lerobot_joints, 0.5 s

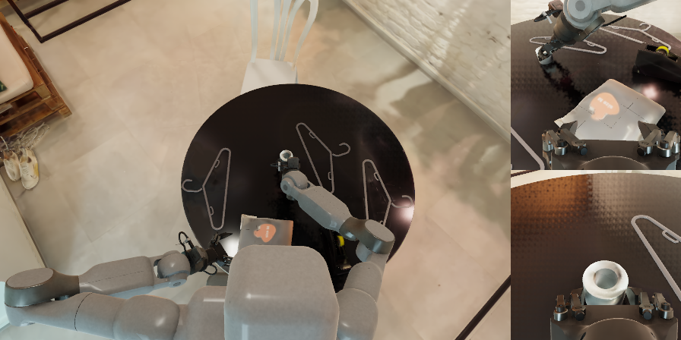R joints -12 62 -44 68 85 -19 38, 711 -115 23, 71 6 -71, 9 -100 1, 60. L joints -11 -9 89 -141 -57 16 -17, 280 74 180, 46 -62 -64, -81 -59 0, 89. Camera -2 -12 1389, 43 2 -90, 3 -100 -1
{"right_j1.pos": -11.6, "right_j2.pos": 62.5, "right_j3.pos": -44.2, "right_j4.pos": 67.8, "right_j5.pos": 84.7, "right_j6.pos": -19.4, "right_j7.pos": 38.0, "right_grip.pos": 67, "left_j1.pos": -10.7, "left_j2.pos": -9.0, "left_j3.pos": 89.0, "left_j4.pos": -141.0, "left_j5.pos": -56.9, "left_j6.pos": 15.7, "left_j7.pos": -16.6, "left_grip.pos": 100}

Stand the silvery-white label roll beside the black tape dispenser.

{"right_j1.pos": -11.4, "right_j2.pos": 62.7, "right_j3.pos": -44.0, "right_j4.pos": 68.0, "right_j5.pos": 85.1, "right_j6.pos": -19.7, "right_j7.pos": 38.4, "right_grip.pos": 50, "left_j1.pos": -10.7, "left_j2.pos": -9.0, "left_j3.pos": 89.0, "left_j4.pos": -141.0, "left_j5.pos": -56.9, "left_j6.pos": 15.7, "left_j7.pos": -16.6, "left_grip.pos": 100}
